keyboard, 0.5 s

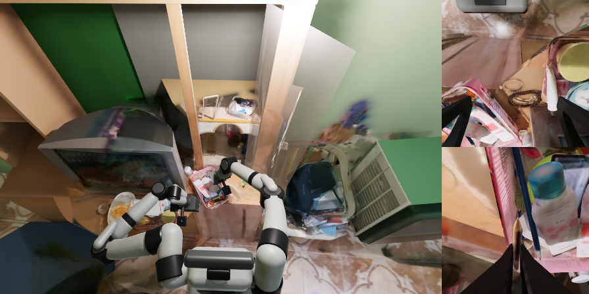R -29 1226 607, -9 97 22, -92 0 -39, 7. L -181 1166 414, 2 100 -1, -100 2 3, 89. Camera 1325, -1 83 56, 100 1 0

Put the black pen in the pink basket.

R> a5 f13 w3 k1 q2 l1 x7
